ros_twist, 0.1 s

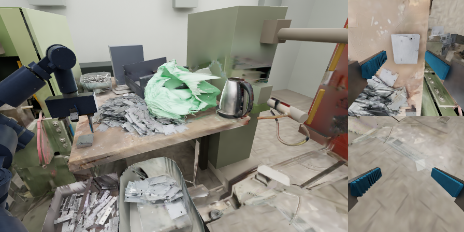R 638 -430 -474, 74 -4 -68, -3 -100 2, 92. L 405 683 60, 0 0 -100, -77 64 0, 70. Base. Head 34 28. Camera 130 37 443, 73 49 -48, 55 -84 -1

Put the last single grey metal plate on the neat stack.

right_twist: {linear: {x: 0.000, y: 0.000, z: 0.000}, angular: {x: 0.00, y: 0.00, z: 0.00}}
right_gripper: {position: 0.091}
left_twist: {linear: {x: 0.000, y: 0.000, z: 0.061}, angular: {x: 0.00, y: 0.00, z: 0.00}}
left_gripper: {position: 0.069}
cmd_vel: {linear: {x: 0.000, y: 0.000}, angular: {z: 0.00}}
head: {pan: 0.00, tilt: 0.00}
